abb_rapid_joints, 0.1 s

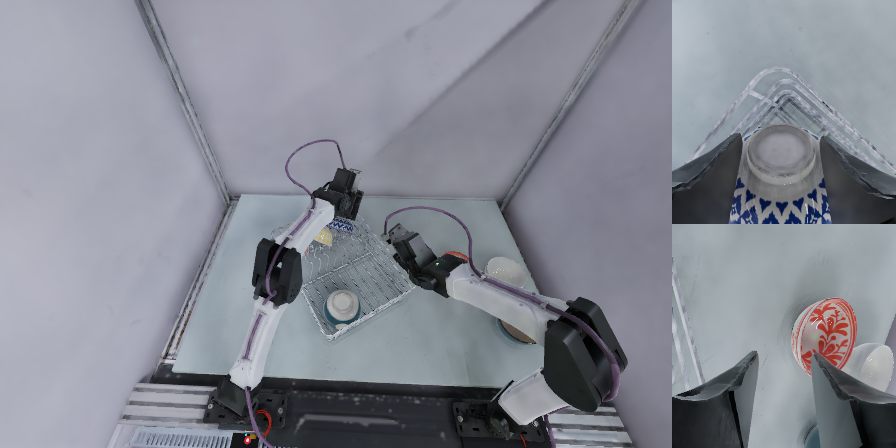R joints 38 94 65 -24 35 -15, 367 -163 136, 74 -17 -65, 37 -71 61, 37. L joints -23 142 134 -37 -9 -1, 581 78 123, 71 -15 -69, -29 -95 -9, 56. Camera -83 70 830, 65 3 -76, 4 -100 -1
T_ROB_R: MoveAbsJ [37.7,94.5,65.0,-24.0,35.4,-15.1], vmax, fine, tool0;
T_ROB_R: g_MoveTo 36.8;
T_ROB_L: MoveAbsJ [-23.3,141.9,133.6,-36.8,-8.7,-0.8], vmax, fine, tool0;
T_ROB_L: g_MoveTo 56.4;

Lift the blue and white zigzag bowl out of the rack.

T_ROB_R: MoveAbsJ [43.1,88.7,55.5,3.2,37.2,-35.5], vmax, fine, tool0;
T_ROB_R: g_MoveTo 42.2;
T_ROB_L: MoveAbsJ [-23.1,143.7,134.3,-36.8,-9.3,-1.3], vmax, fine, tool0;
T_ROB_L: g_MoveTo 50.6;
